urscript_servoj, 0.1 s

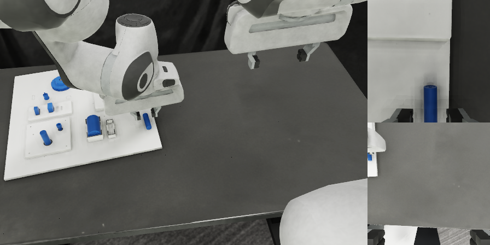R joints 0 -38 1 -158 0 120 45, 334 -242 320, 1 -2 -100, 2 -100 2, 78. L joints -24 33 -2 -123 4 157 10, 503 3 39, 1 0 -100, 11 -99 0, 31. Camera -122 5 700, 66 -11 -75, -17 -99 0
servoj([0.0068, -0.6689, 0.0174, -2.7564, -0.0063, 2.0988, 0.7913]) # right
rq_move(0) # right
servoj([-0.4130, 0.5761, -0.0425, -2.1524, 0.0740, 2.7366, 0.1659]) # left
rq_move(155) # left

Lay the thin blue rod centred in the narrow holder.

servoj([-0.4130, 0.5761, -0.0432, -2.1509, 0.0740, 2.7313, 0.1656]) # left
rq_move(154) # left
